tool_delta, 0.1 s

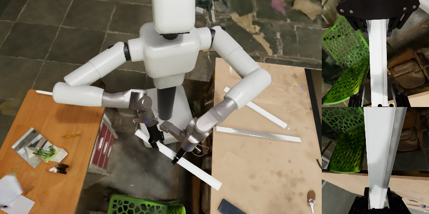R -4 986 217, 32 72 -61, 64 31 70, 31. L 83 956 151, -22 95 -23, 63 32 71, 53. Camera 1151, 0 92 40, 100 0 0

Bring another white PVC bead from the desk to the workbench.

R500500500500500500469 L500500500500500500501
